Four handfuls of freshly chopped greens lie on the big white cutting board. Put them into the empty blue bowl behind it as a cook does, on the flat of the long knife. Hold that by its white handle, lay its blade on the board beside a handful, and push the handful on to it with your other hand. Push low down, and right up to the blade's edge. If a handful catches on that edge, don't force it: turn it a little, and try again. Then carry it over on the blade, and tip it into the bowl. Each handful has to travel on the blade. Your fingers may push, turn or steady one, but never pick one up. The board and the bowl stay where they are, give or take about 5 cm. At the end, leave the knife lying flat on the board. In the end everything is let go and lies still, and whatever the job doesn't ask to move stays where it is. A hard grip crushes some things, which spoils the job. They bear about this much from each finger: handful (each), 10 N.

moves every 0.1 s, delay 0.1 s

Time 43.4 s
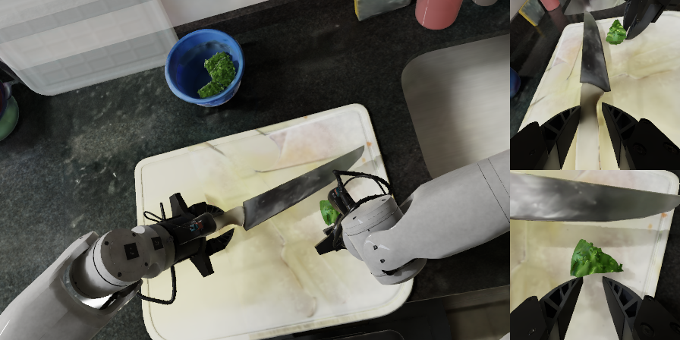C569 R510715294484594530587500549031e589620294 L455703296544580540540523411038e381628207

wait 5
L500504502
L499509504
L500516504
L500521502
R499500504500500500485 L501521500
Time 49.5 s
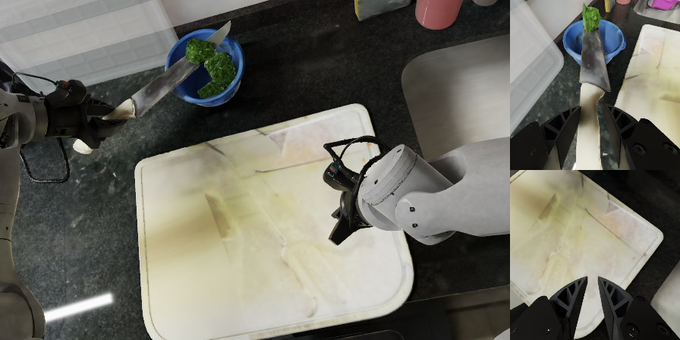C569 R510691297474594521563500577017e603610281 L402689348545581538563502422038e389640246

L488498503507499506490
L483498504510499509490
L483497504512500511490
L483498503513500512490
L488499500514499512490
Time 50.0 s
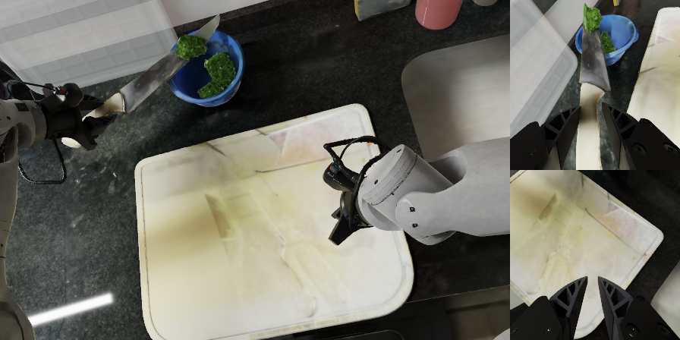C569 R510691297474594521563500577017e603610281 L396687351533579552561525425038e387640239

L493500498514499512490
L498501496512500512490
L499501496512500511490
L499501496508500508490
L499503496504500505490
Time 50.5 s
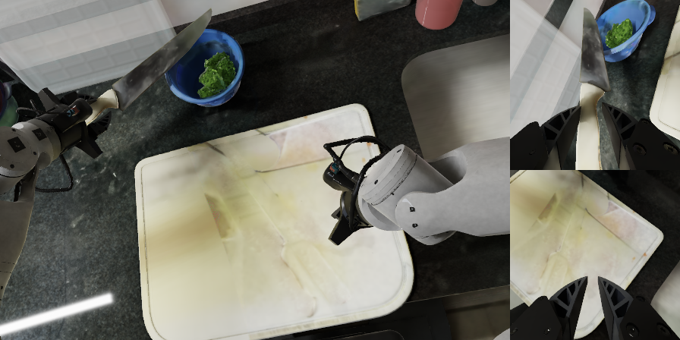C569 R510691297474594521563500577017e603610281 L394685352517569571554554435038e383640226

L503501495501501502490
L508501492498502499490
L518500485494504497490
L526499479492506495490
L535497473490509493490
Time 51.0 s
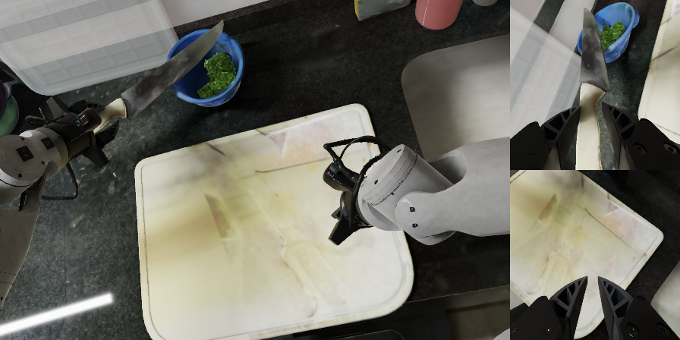C569 R510691297474594521563500577017e603610281 L399687347521571567551551431038e383638224

L539497468488510493490
L541499468488510493490
L541501469488510493490
L538514471488509494490
L538523474489508494490
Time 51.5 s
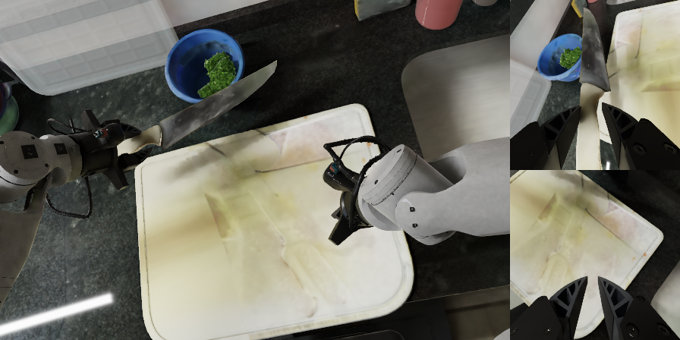C569 R510691297474594521563500577017e603610281 L419688331540580545543528414038e382637223

L536534475489508495490
L535539476489508495490
L534541476489507495490
L533541476489507496490
L523534483492505497490e507520507
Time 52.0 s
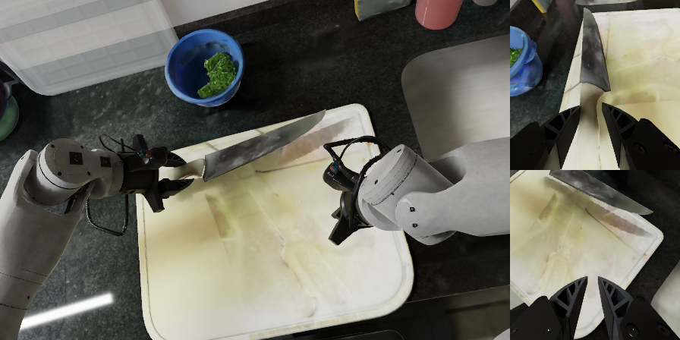C569 R510691297474594521563500577017e603610281 L437704320552582525532508406038e384642227

L513526491496503498490e506517504
L505518496
L502514497
L500510499
L500507499
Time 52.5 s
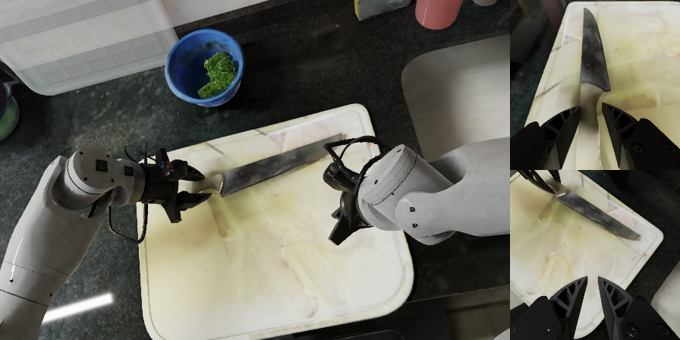C569 R510691297474594521563500577017e603610281 L441714316554582518529502404038e386648229

L500504499
L500502499
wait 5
L500501499499500500523
L500501499499500500523
L500500500500499500521
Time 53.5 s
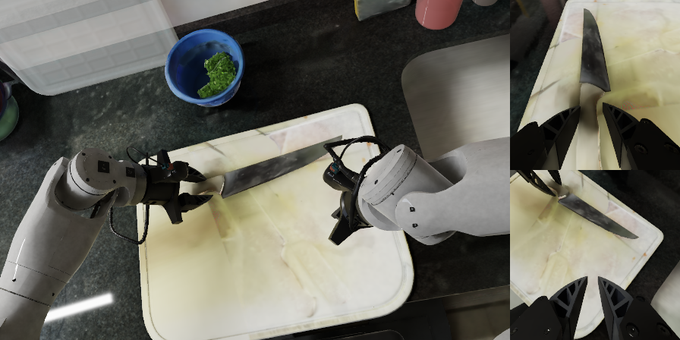C569 R510691297474594521563500577017e603610281 L442715316555582518529502404048e386648229

hold
hold
hold
hold
L499492500
L500485500
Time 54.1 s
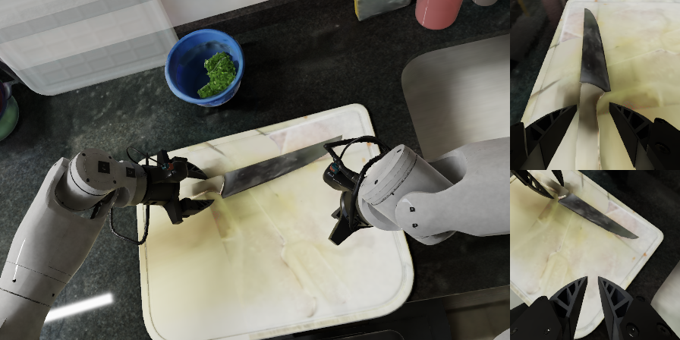C569 R510691297474594521563500577017e603610281 L442715316554582518529501404061e386648229

L497468501
L494455500
L490451501
L490454500
L492467500
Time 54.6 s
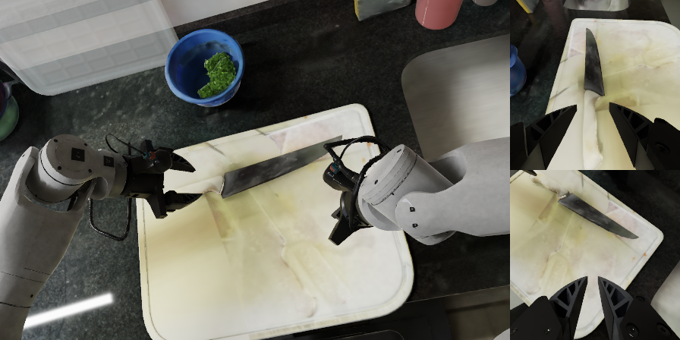C569 R510691297474594521563500577017e603610281 L439698315555582517529501404061e384643227

L494479501
L498491500
L499496501
hold
hold
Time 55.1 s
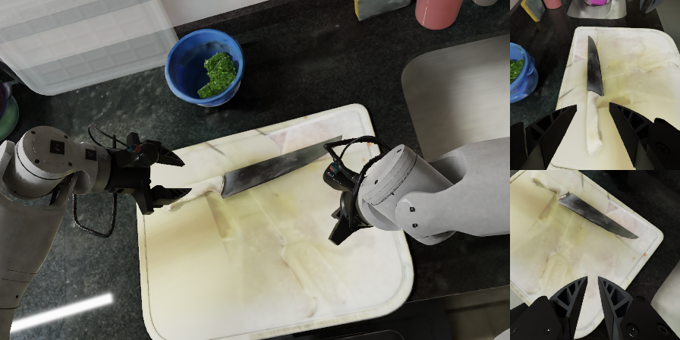C569 R510691297474594521563500577017e603610281 L437691315554582518529502404061e383640226

hold
hold
hold
hold
hold
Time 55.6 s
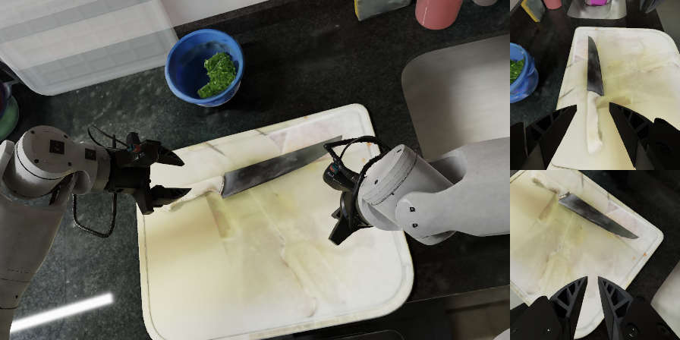C569 R510691297474594521563500577017e603610281 L437691315554582518529502404061e383640226

hold
hold
hold
hold
hold
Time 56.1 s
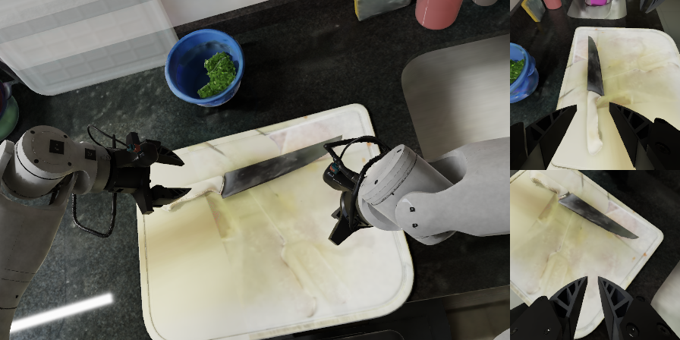C569 R510691297474594521563500577017e603610281 L437691315554582518529502404061e383640226

done
